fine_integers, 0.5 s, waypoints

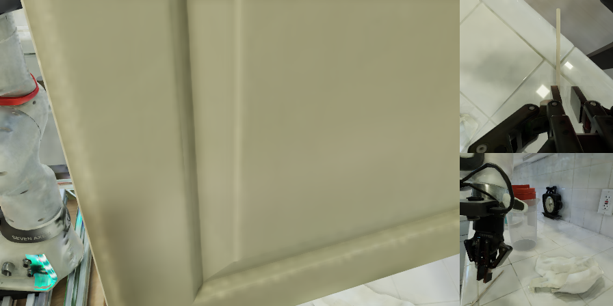R 368 -213 42, -28 -22 -93, -64 77 1, 18. Camera 285 -753 829, 10 75 -65, 99 -14 0
36815,-21295,4166,9524,-26198,1604,1814

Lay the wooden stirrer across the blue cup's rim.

36313,-21746,1644,9601,-26349,1731,1780
